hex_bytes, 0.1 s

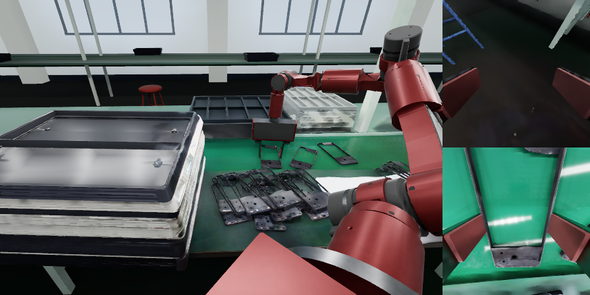R 201 455 737, 1 100 0, 99 -1 -11, 77. L -675 813 9, -55 66 52, 68 -1 73, 91. Base. Head -48 30. Camera 457, 0 50 87, 100 0 0

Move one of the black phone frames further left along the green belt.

7FE80D7ED7F97FE8083FE80080080080080080001B800800800800800
